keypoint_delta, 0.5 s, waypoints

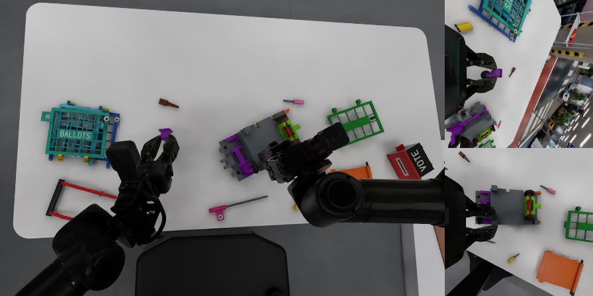R 256 788 87, 4 100 4, 46 2 -89, 16. L -2 787 148, 21 64 74, 92 -38 7, 21. Camera 843, 17 97 16, 98 -18 0

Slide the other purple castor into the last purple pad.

R500500500507500485492500514 L557474509458538477508528461
